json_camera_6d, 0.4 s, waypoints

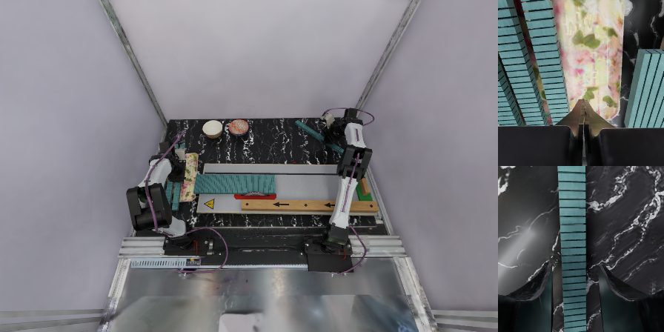R 451 -157 1215, -32 -1 95, 71 -67 23, 47. L -325 70 1031, 1 21 98, 100 -1 -1, 0. Camera 979, -2 -54 -84
{"right": {"position": [0.451, -0.157, 1.215], "rotation": [-0.630, -0.744, -0.224, 0.708, -0.668, 0.230], "gripper": 0.047}, "left": {"position": [-0.325, 0.070, 1.031], "rotation": [-0.007, -0.977, 0.213, 1.000, -0.010, -0.012], "gripper": 0.000}}

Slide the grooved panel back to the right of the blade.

{"right": {"position": [0.443, -0.155, 1.232], "rotation": [-0.634, -0.741, -0.220, 0.707, -0.671, 0.224], "gripper": 0.048}, "left": {"position": [-0.293, 0.093, 1.034], "rotation": [0.019, -0.973, 0.232, 1.000, 0.013, -0.028], "gripper": 0.000}}
